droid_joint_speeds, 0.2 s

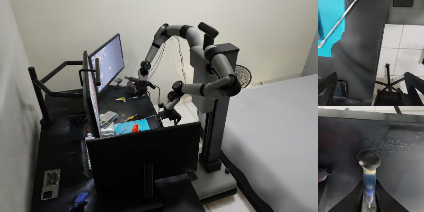R joints -66 68 -103 -89 -81 -19 -10, 319 -368 17, 25 -1 -97, 1 100 0, 14. L joints -54 74 -74 -141 -6 58 -56, 310 187 135, 1 1 -100, -100 -3 -1, 89. Camera 765 1258 1070, -29 -77 -56, -94 35 0

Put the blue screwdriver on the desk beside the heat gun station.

[0.00, -0.01, 0.01, 0.03, 0.01, -0.03, 0.02, 0.71, 0.00, 0.00, 0.00, 0.00, 0.00, 0.00, 0.00, 0.01]
